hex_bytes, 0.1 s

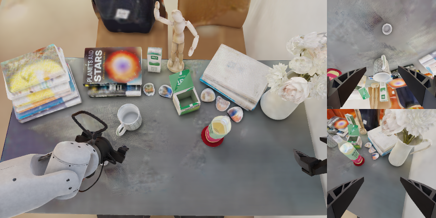R 415 641 113, -22 81 54, 92 0 38, 89. L -165 732 152, 14 90 42, -91 -4 41, 89. Camera 866, 0 94 34, 100 -1 0

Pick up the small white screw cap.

80080080080080080000285380983581785881C002
